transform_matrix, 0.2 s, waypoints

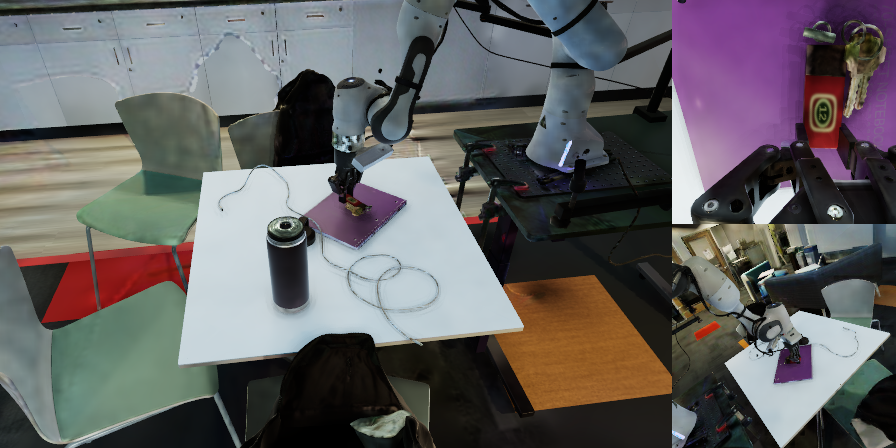R 585 -43 38, 1 1 -100, 78 63 2, 29. Camera 813 1122 860, -13 -78 -61, -99 17 0
matrix: -0.626 0.780 0.012 0.585 0.780 0.626 0.014 -0.043 0.003 0.018 -1.000 0.038; gripper: 0.029

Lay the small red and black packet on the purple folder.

matrix: -0.633 0.774 0.002 0.587 0.774 0.633 -0.004 -0.044 -0.004 -0.001 -1.000 0.030; gripper: 0.000
